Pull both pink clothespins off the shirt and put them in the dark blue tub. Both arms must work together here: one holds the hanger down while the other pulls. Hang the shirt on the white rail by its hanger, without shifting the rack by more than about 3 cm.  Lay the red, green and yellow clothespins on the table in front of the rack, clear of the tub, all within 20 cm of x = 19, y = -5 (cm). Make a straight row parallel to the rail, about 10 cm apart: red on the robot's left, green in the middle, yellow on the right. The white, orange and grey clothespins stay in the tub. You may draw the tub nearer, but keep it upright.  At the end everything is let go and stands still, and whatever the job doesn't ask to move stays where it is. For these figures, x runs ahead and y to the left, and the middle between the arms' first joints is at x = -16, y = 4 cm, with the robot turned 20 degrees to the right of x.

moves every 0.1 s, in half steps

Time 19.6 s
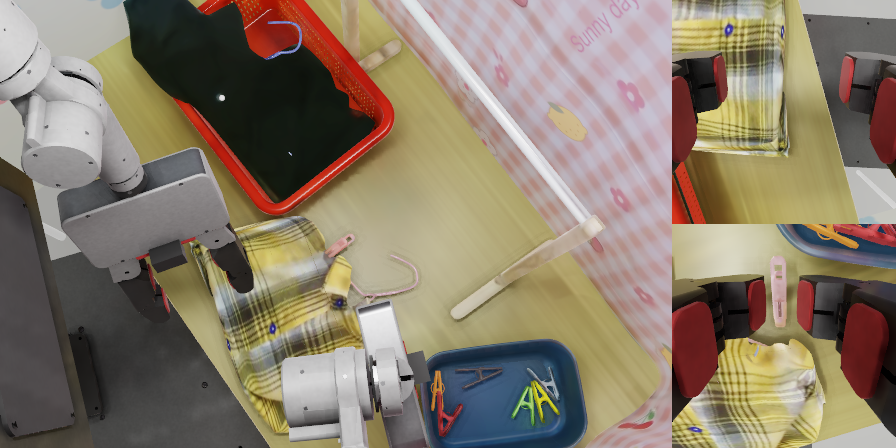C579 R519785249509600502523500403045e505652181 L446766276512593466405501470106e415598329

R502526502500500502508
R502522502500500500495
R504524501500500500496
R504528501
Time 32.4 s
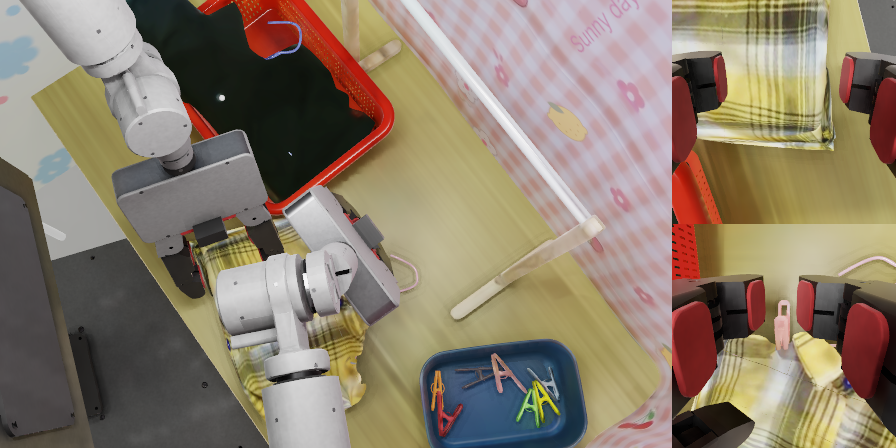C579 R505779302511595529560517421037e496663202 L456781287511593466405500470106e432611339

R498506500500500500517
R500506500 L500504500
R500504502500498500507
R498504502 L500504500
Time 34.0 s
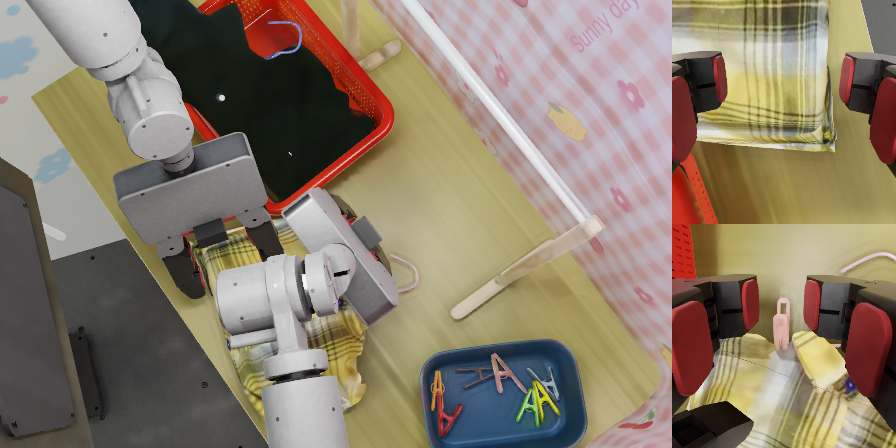C579 R504781301510595528560517422057e496667202 L456783287511594466405500470106e434613340

R500500500500500500510
hold
hold
R500500500500500500508
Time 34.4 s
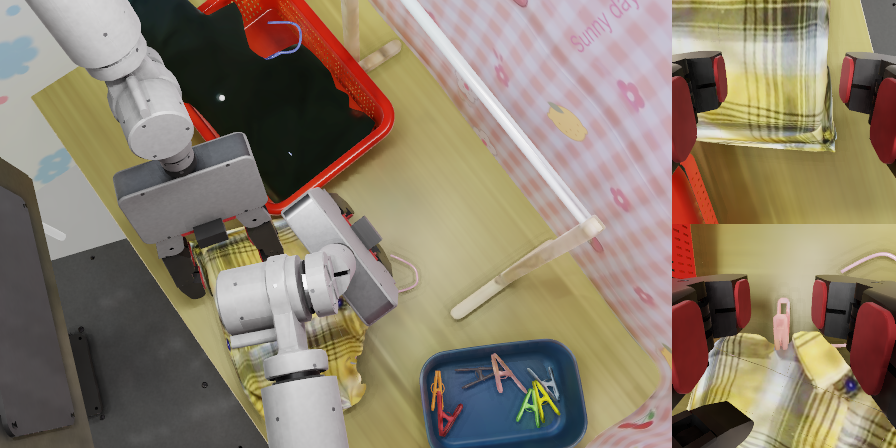C579 R504781302510595529560517422059e496667202 L456783287511594466405500470106e434613340

hold
hold
hold
hold
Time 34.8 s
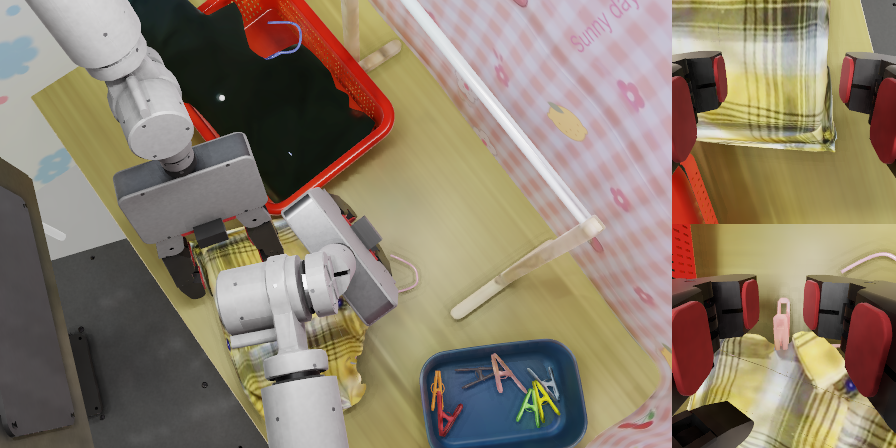C579 R504781302510595529560517422049e496667202 L456783287511594466405500470106e434613340

R502500500500500500508
hold
hold
R500500500500500500510
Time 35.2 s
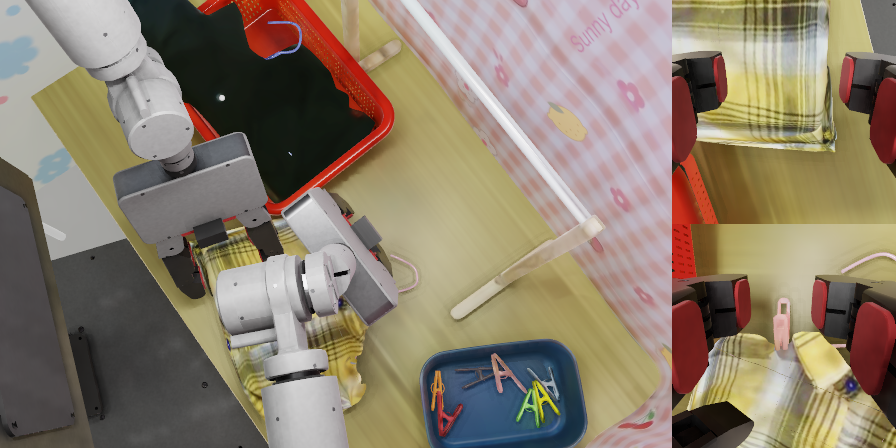C579 R504781302510595529560517422059e496667202 L456783287511594466405500470106e434613340

hold
hold
hold
hold
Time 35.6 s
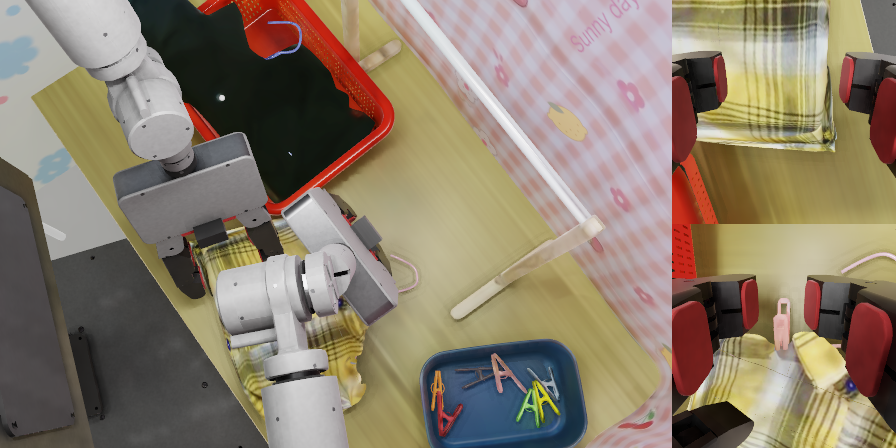C579 R504781302510595529560517422057e496667202 L456783287511594466405500470106e434613340

R500500500500500500507
hold
hold
R500500500500500500510
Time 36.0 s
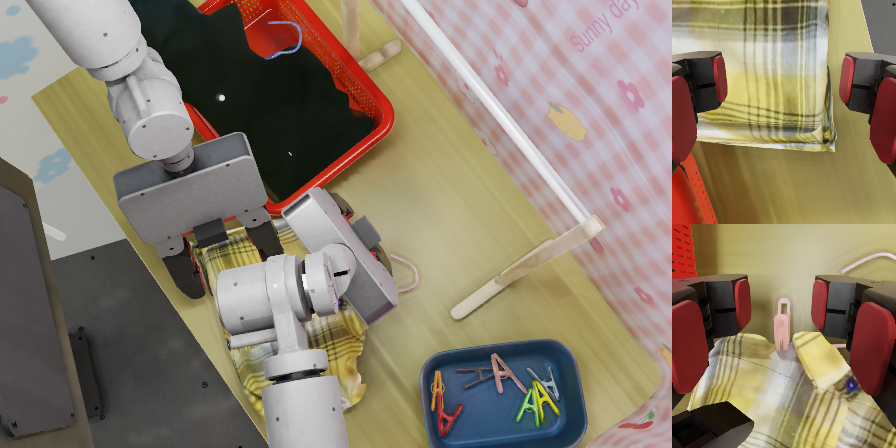C579 R504781302510595529560517422061e496667202 L456783287511594466405500470106e434613340

hold
hold
R500500500500500500509
hold
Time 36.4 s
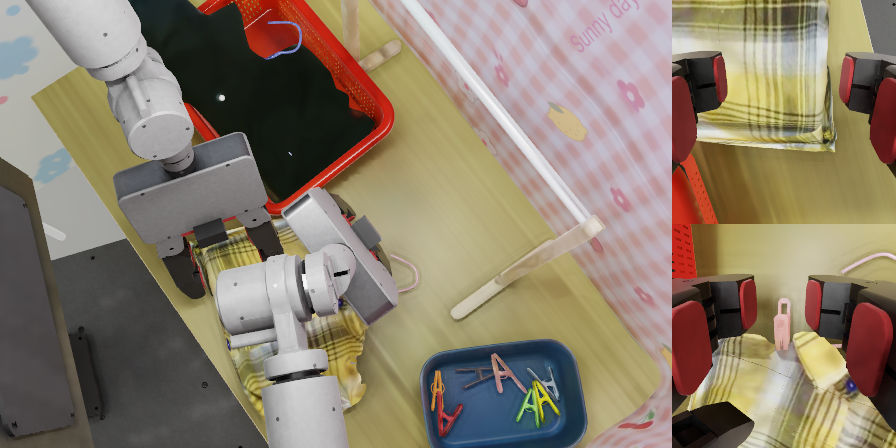C579 R504781302510595529560517422053e496667202 L456783287511594466405500470106e434613340

R500500500500500500505
hold
hold
R500500500500500500507
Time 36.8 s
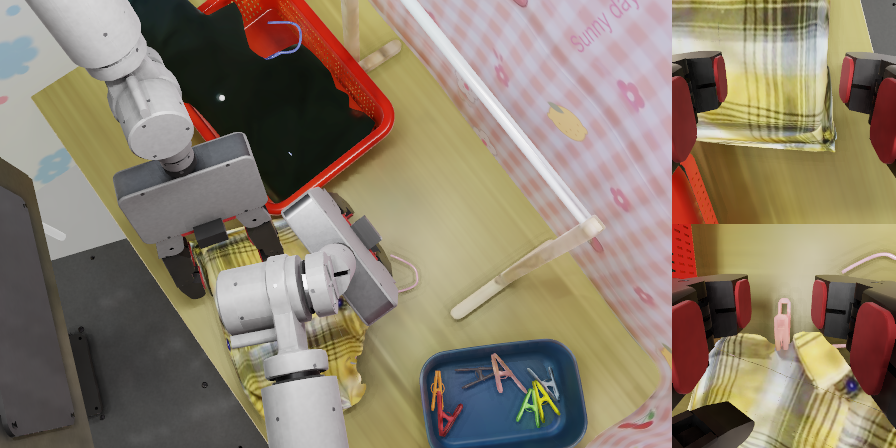C579 R504781302510595529560517422063e496667202 L456783287511594466405500470106e434613340

hold
hold
R500500500500500500510
hold
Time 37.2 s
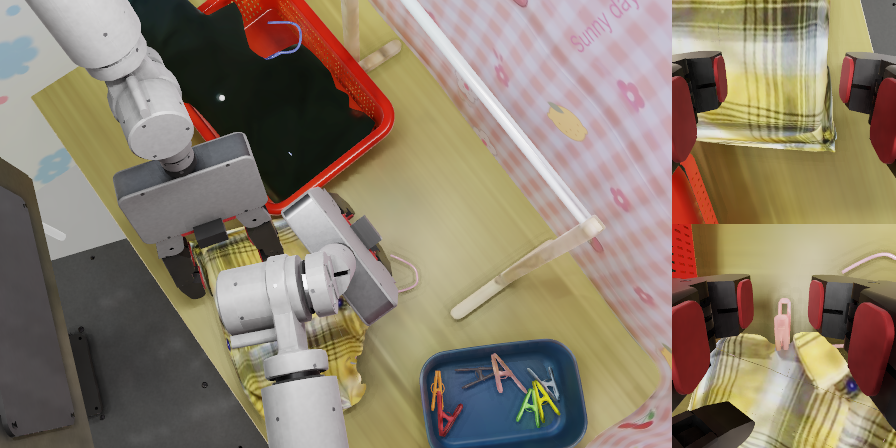C579 R504781302510595529560517422057e496667202 L456783287511594466405500470106e434613340

hold
R500500500500498500508
hold
R500500500500500500507
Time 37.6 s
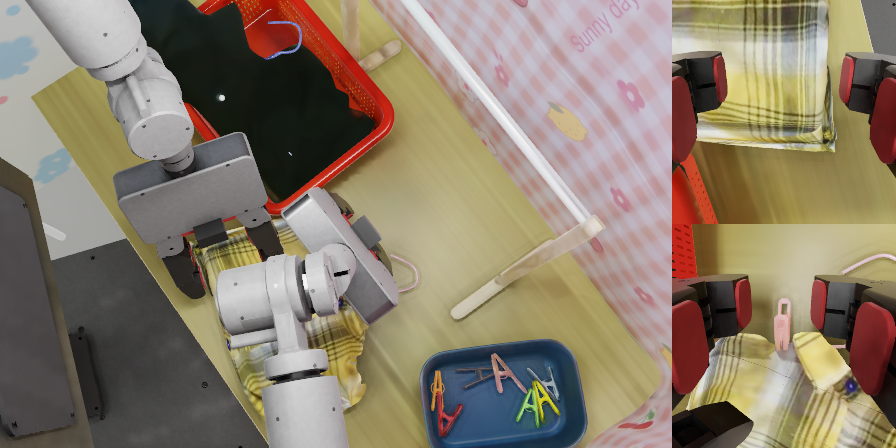C579 R504781302510595529561517423063e496667202 L456783287511594466405500470106e434613340

hold
hold
R500500500500500500507
hold
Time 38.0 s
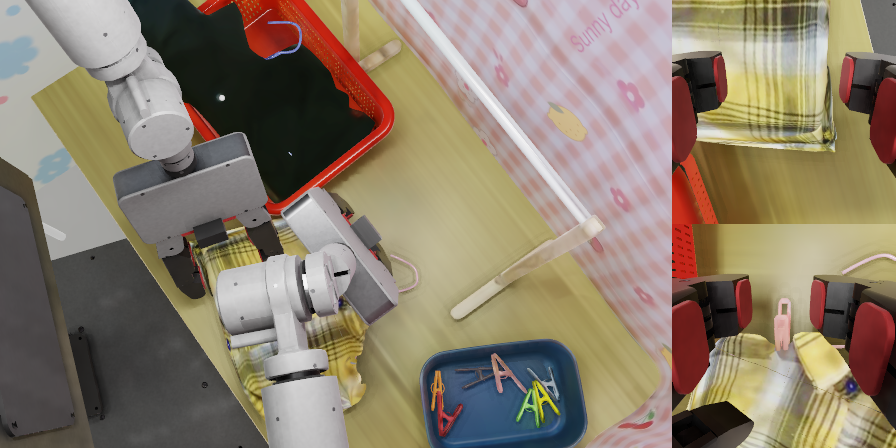C579 R504781302510595529561517422056e496667202 L456783287511594466405500470106e434613340

hold
R500500500500500500509
hold
hold
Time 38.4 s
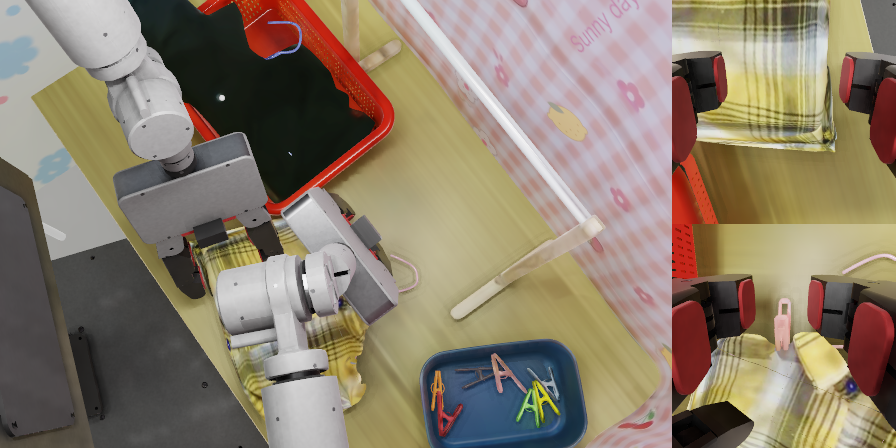C579 R504781302510595529561517422060e496667202 L456783287511594466405500470106e434613340

R500500500500500500507
hold
R500500500500500500505
hold
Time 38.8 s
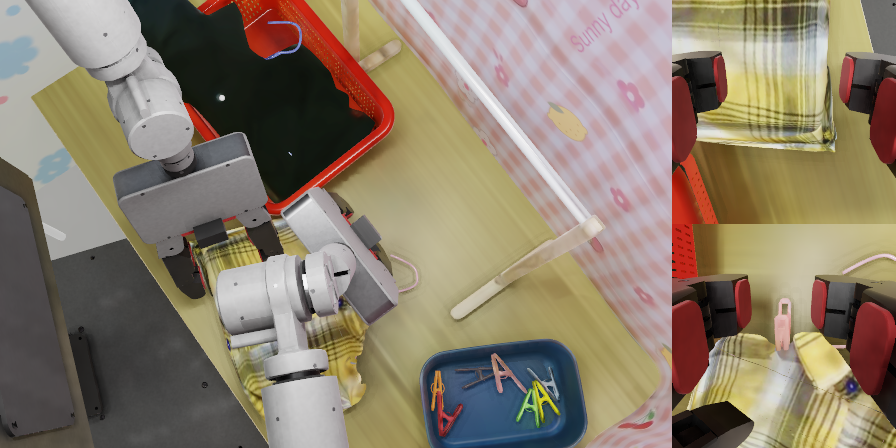C579 R504781302510595529561517422057e496667202 L456783287511594466405500470106e434613340

hold
R500500500500500500507
hold
hold
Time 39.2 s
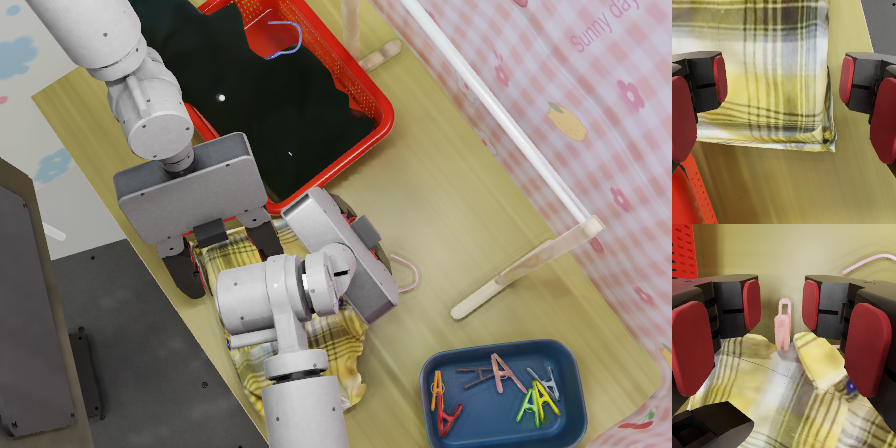C579 R504781302510595529561517422055e496667202 L456783287511594466405500470106e434613340

R500500500500500500510
hold
hold
R500500500500500500508
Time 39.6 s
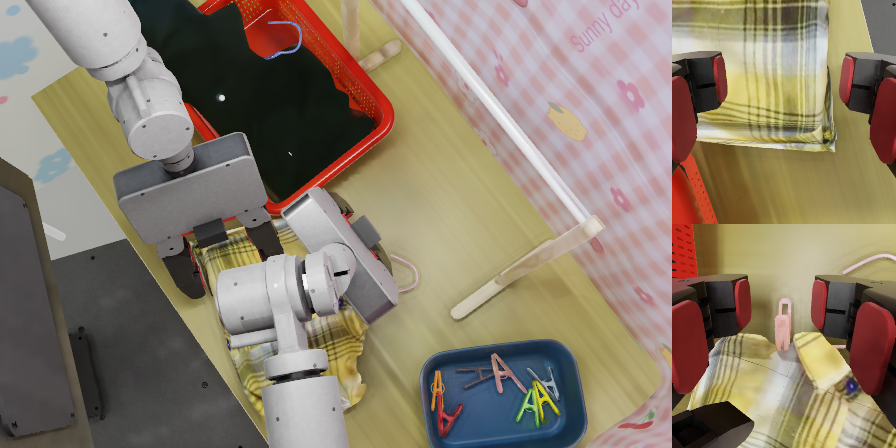C579 R504781302510595529561517422058e496667202 L456783287511594466405500470106e434613340

hold
R500500500500500500505
hold
hold
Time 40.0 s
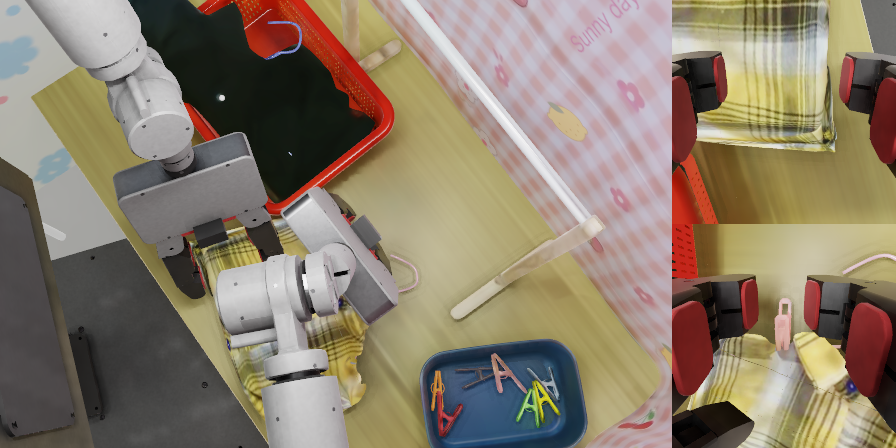C579 R504781302510595529561517422057e496667202 L456783287511594466405500470106e434613340

R500500500500500500507
hold
hold
R500500500500500500507
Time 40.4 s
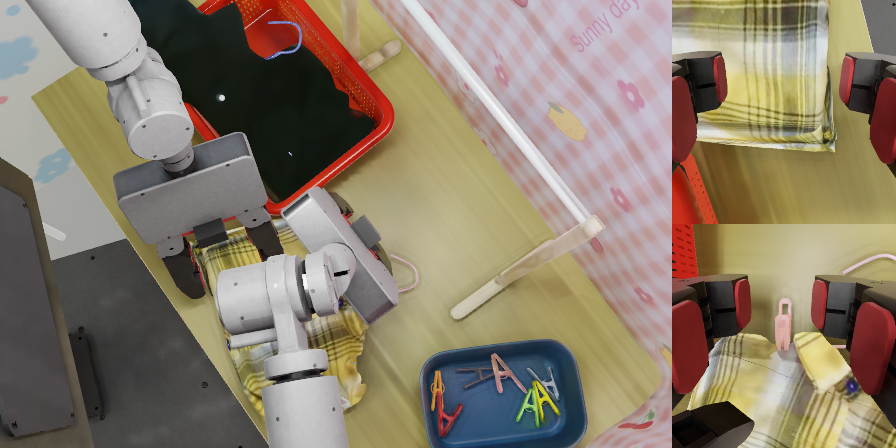C579 R504781302510595529561517422062e496667202 L456783287511594466405500470106e434613340

hold
hold
R500500500500500500511
hold
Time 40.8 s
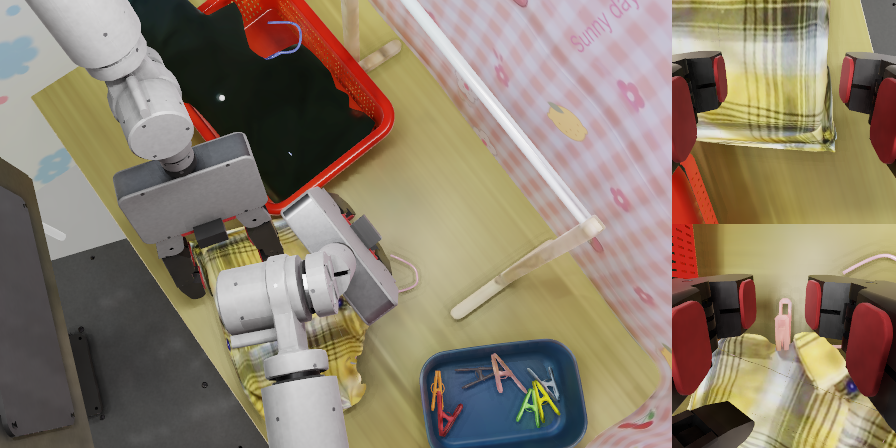C579 R504781302510595529561517422058e496667202 L456783287511594466405500470106e434613340

R500500500500500500505
hold
hold
R500500500500500500507
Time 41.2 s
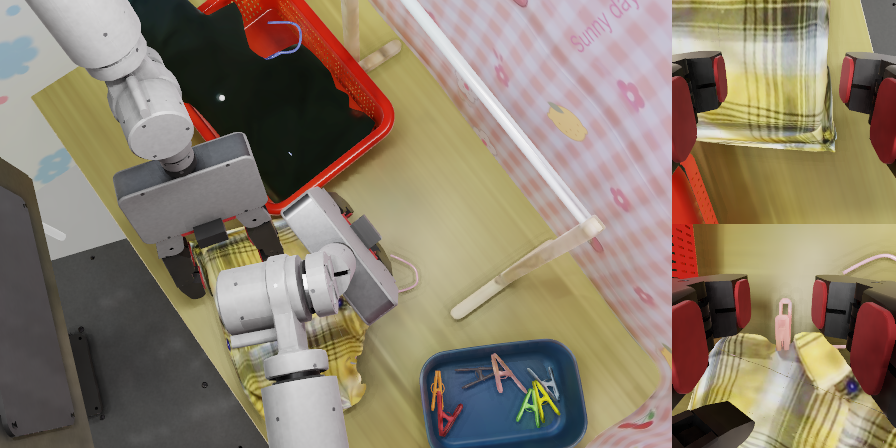C579 R504781302510595529561517423064e496667202 L456783287511594466405500470106e434613340

hold
hold
R500500500500500500510
hold
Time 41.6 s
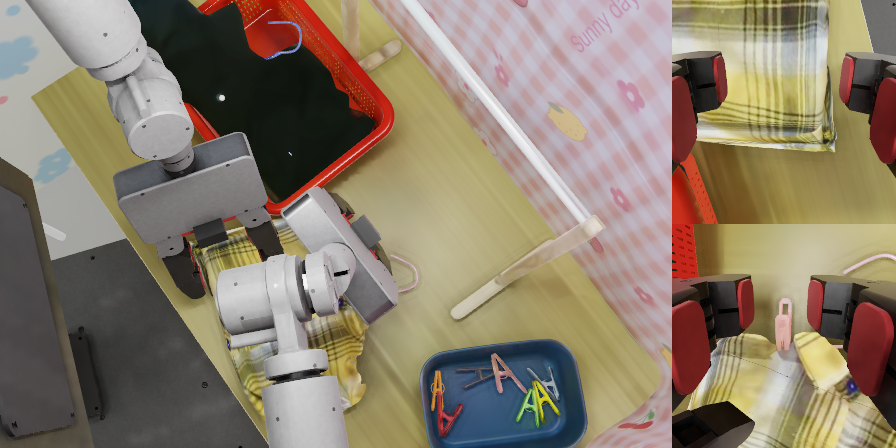C579 R504781302510595529561517423057e496667202 L456783287511594466405500470106e434613340

hold
R500500500500500500508
hold
hold
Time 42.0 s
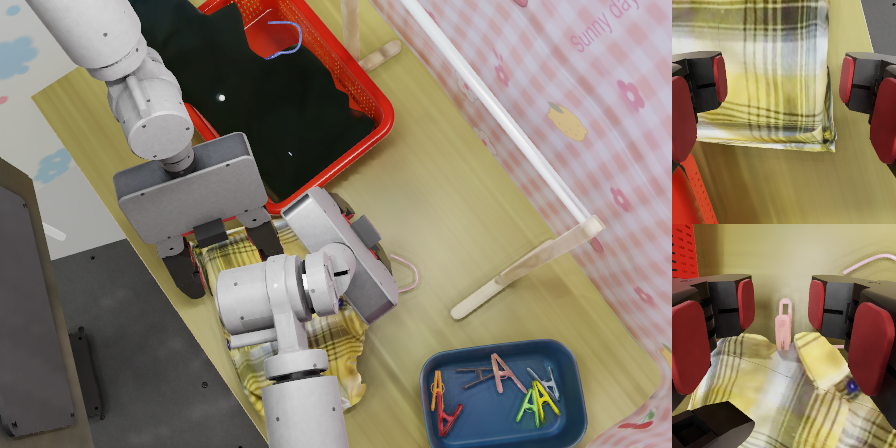C579 R504781302510595529561517423061e496667202 L456783287511594466405500470106e434613340

R500500500500500500506
hold
R500500500500500500505
hold
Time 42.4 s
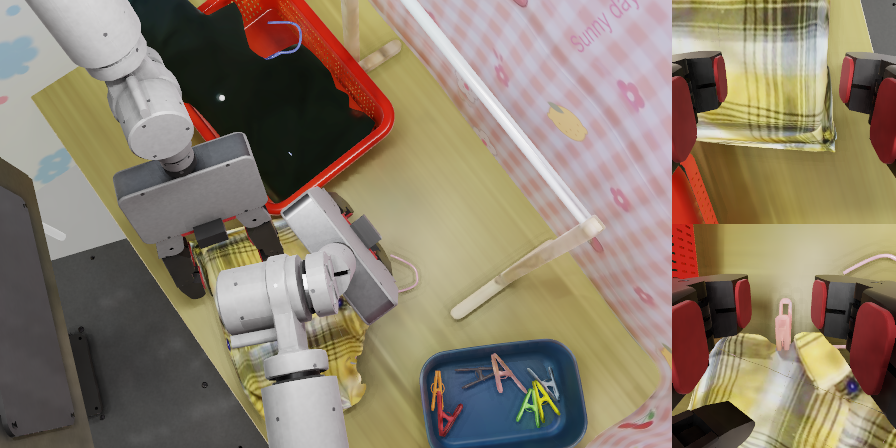C579 R504781302510595529561517423057e496667202 L456783287511594466405500470106e434613340

hold
R500500500500500500507
hold
hold
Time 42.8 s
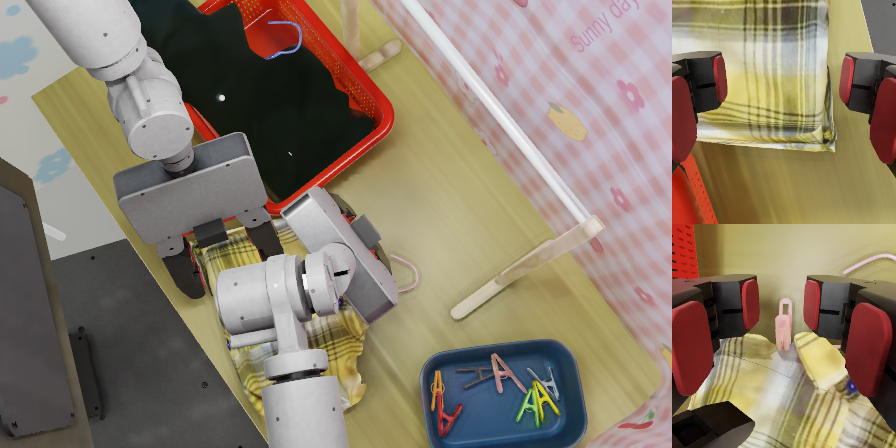C579 R504781302510595529561517423057e496667202 L456783287511594466405500470106e434613340

R500500500500500500510
hold
hold
R500500500500500500510
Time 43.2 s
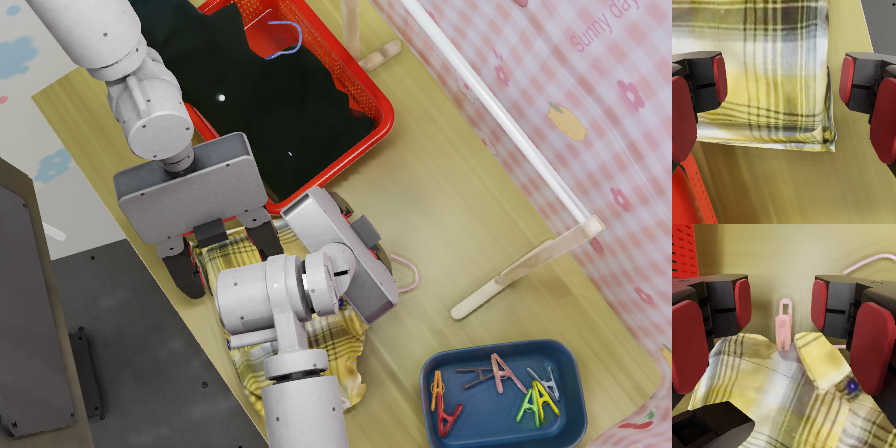C579 R504781302510595529561517423060e496667202 L456783287511594466405500470106e434613340

hold
hold
hold
hold
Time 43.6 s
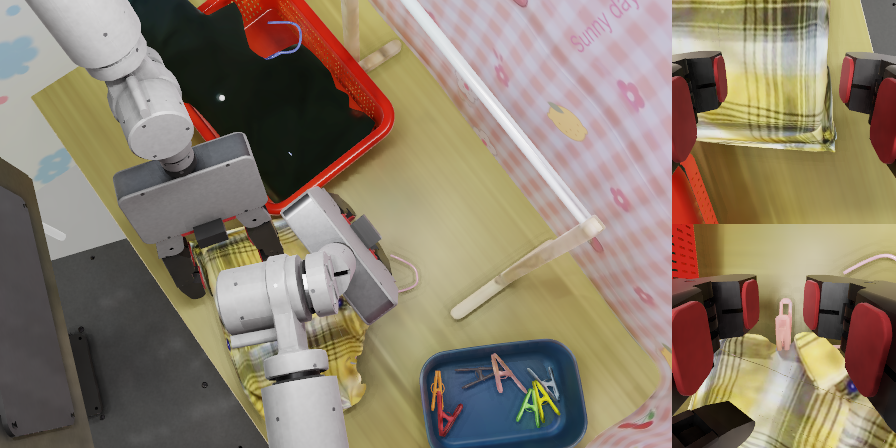C579 R504781302510595529561517423057e496667202 L456783287511594466405500470106e434613340

R500500500500500500507
hold
hold
R500500500500500500510
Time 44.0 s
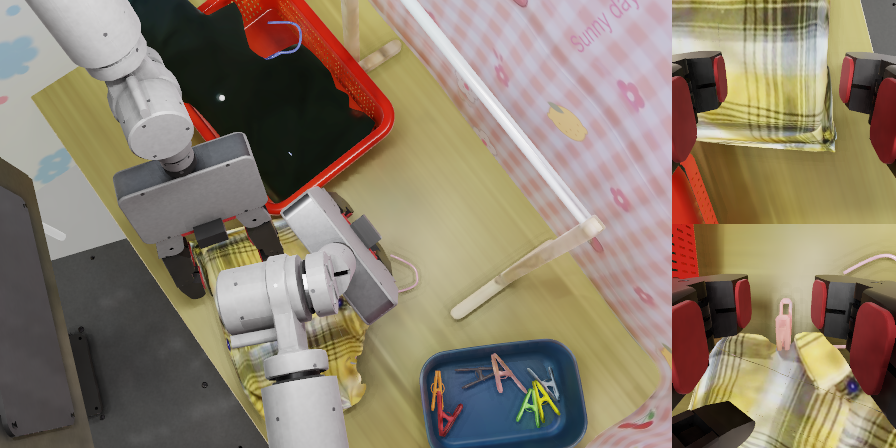C579 R504781302510595529561517423064e496667202 L456783287511594466405500470106e434613340

hold
hold
R500500500500500500507
hold
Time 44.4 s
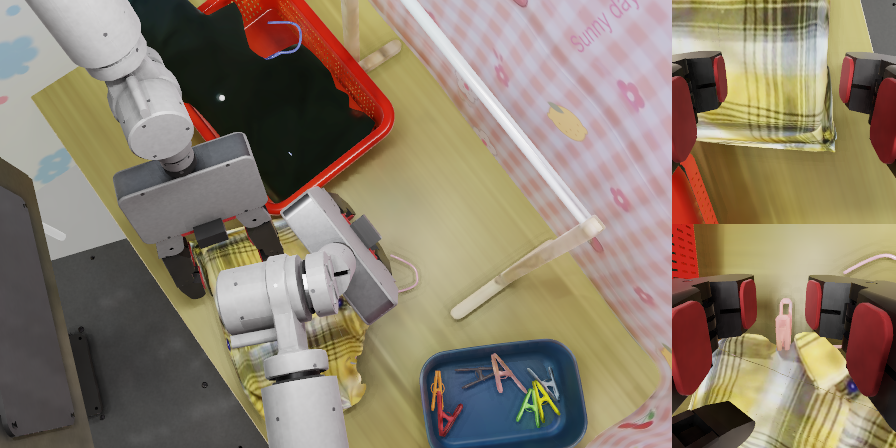C579 R504781302510595529561517423053e496667202 L456783287511594466405500470106e434613340

R500500500500500500505
hold
hold
R500500500500500500507
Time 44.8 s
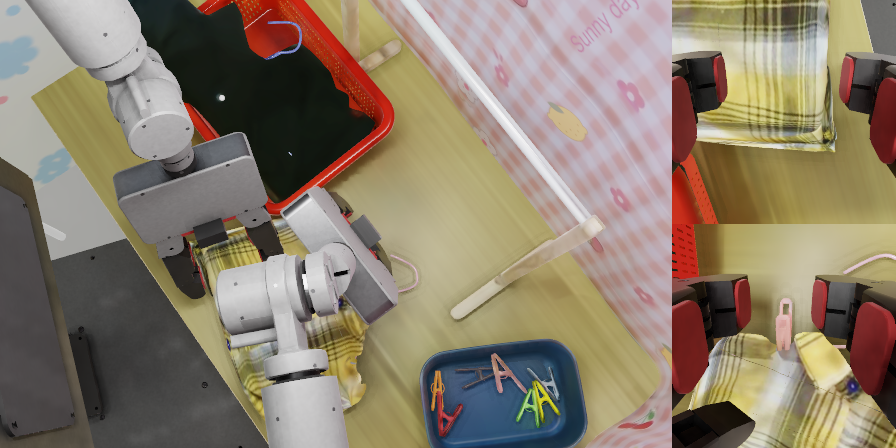C579 R504781302510595529561517423063e496667202 L456783287511594466405500470106e434613340

hold
hold
R500500500500500500511
hold
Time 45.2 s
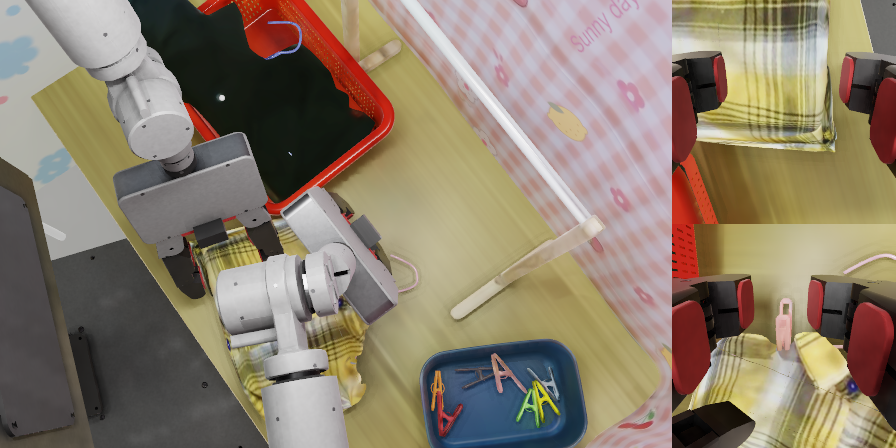C579 R504781302510595529561517423057e496667202 L456783287511594466405500470106e434613340

hold
R500500500500500500507
hold
R500500500500500500506
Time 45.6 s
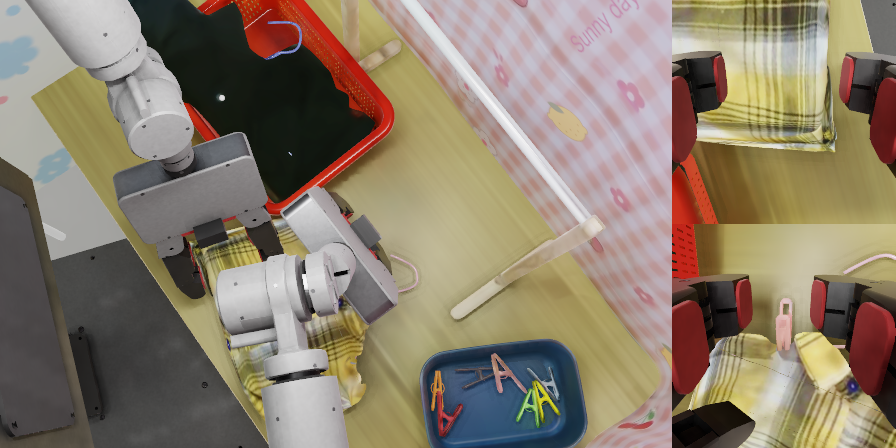C579 R504781302510595529561517423063e496667202 L456783287511594466405500470106e434613340

hold
hold
R500500500500500500508
hold
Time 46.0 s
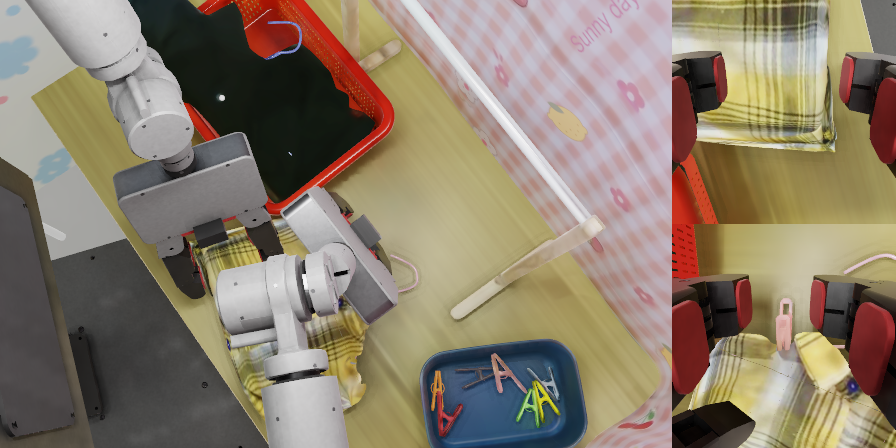C579 R504781302510595529561517423056e496667202 L456783287511594466405500470106e434613340

hold
R500500500500500500511
hold
hold
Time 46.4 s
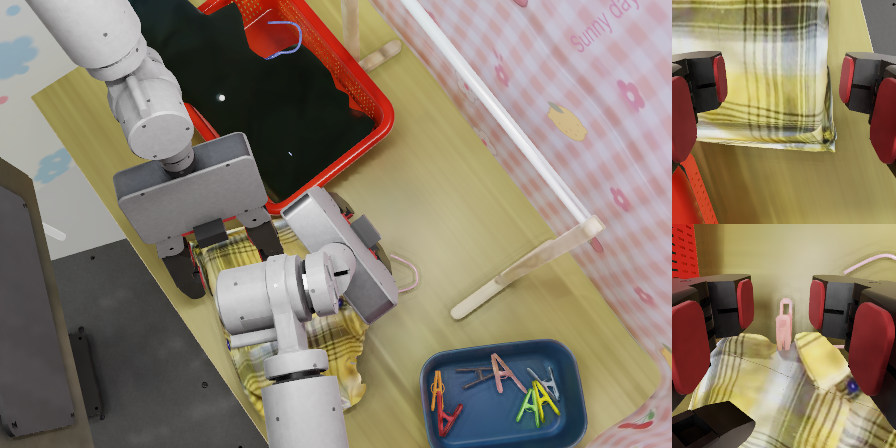C579 R504781302510595529561517423062e496667202 L456783287511594466405500470106e434613340

R500500500500500500505
hold
R500500500500500500505
hold
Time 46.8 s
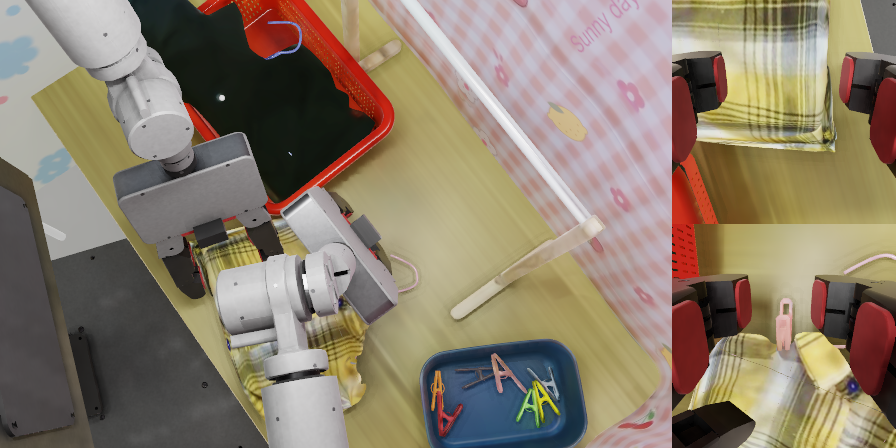C579 R504781302510595529561517423063e496667202 L456783287511594466405500470106e434613340

hold
R500500500500500500508
hold
hold
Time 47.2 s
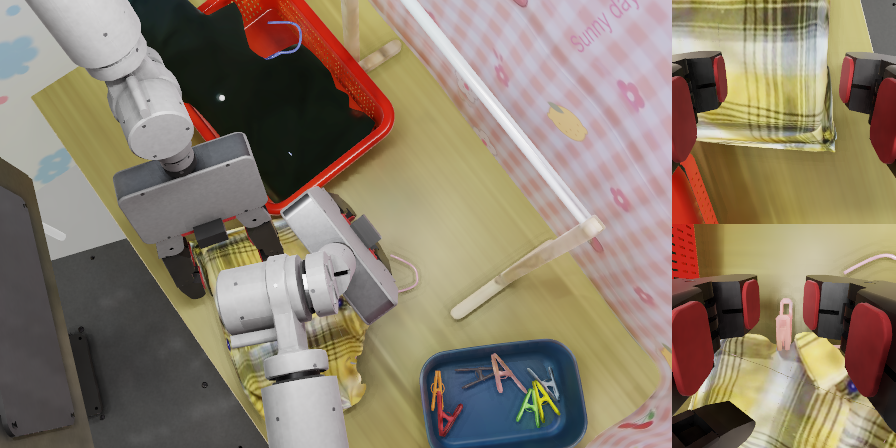C579 R504781302510595529561517423056e496667202 L456783287511594466405500470106e434613340

R500500500500500500511
hold
hold
R500500500500500500507
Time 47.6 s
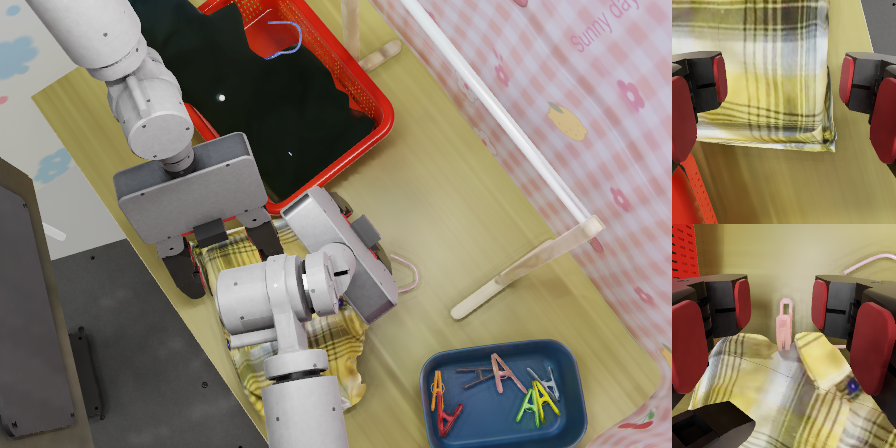C579 R504781302510595529561517423059e496667202 L456783287511594466405500470106e434613340

hold
R500500500500500500505
hold
hold
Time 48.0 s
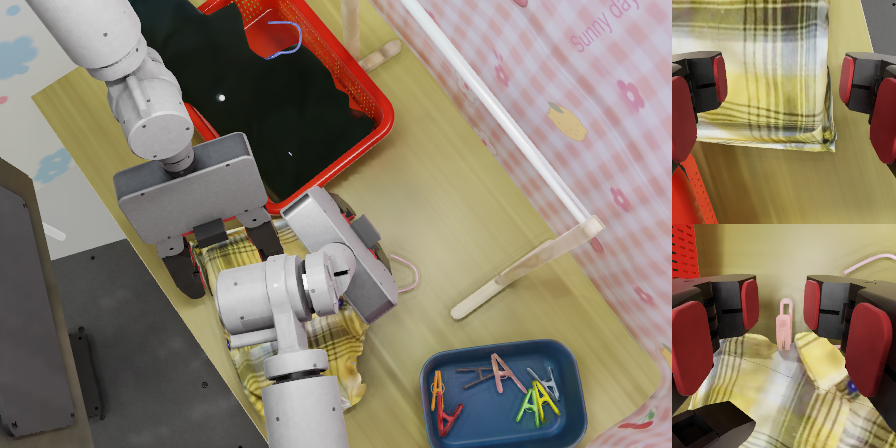C579 R504781302510595529561517423057e496667202 L456783287511594466405500470106e434613340

R500500500500500500507
hold
R498510500500500500481
R498520502500500500492
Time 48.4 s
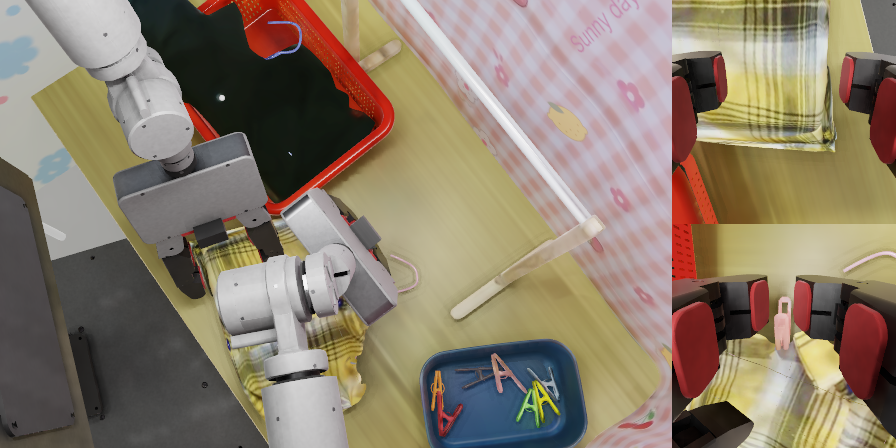C579 R504782302510595529561517422039e496668202 L456783287511594466405500470106e434613340

R497520504500500500512
R497512504 L500502498
R498512502
R498514502500500500489
